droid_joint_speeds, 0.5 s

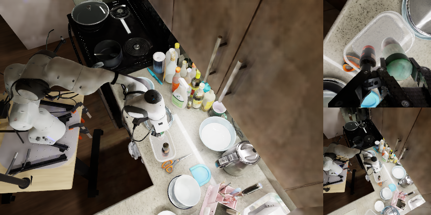R joints 0 22 -12 -101 4 129 18, 667 -135 122, 9 -6 -99, 50 87 0, 42. Camera 620 -546 1185, 5 46 -88, 100 -9 2

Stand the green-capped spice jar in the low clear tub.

[0.00, 0.10, 0.01, -0.06, 0.03, 0.16, -0.01, 0.98]
